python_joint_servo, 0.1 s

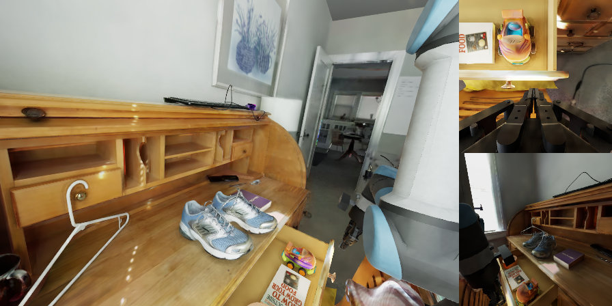R joints -263 -77 157 -171 -78 -83, 218 -247 143, 21 0 -98, 0 -100 0, 3. Camera 258 460 571, 55 -80 -24, -81 -58 10
arm.servo_j([-4.590, -1.350, 2.738, -2.986, -1.360, -1.445])
arm.gripper.move(0.003)

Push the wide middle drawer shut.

arm.servo_j([-4.617, -1.268, 2.747, -3.070, -1.359, -1.473])
arm.gripper.move(0.002)
